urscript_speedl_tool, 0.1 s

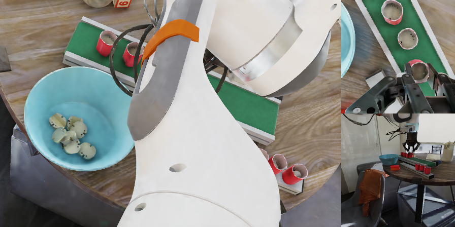R 232 626 413, -18 97 16, 69 1 72, 28. Camera 711, 28 85 45, 95 -31 0

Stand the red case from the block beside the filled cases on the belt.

speedl(in_tool([0.001, 0.007, 0.007, 0.00, 0.00, 0.00]), a=5)
rq_move(255)
